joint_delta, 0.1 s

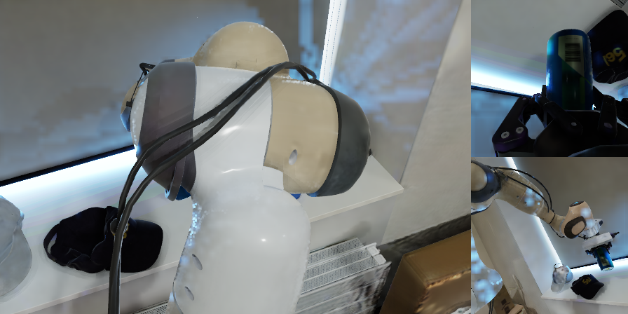R joints -59 19 51 -127 15 157 -57, 626 -51 194, 35 27 -89, -53 85 5, 73. Camera -185 1 907, 73 -19 -66, -25 -97 0

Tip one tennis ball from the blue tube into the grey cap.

R560418461465440435624481
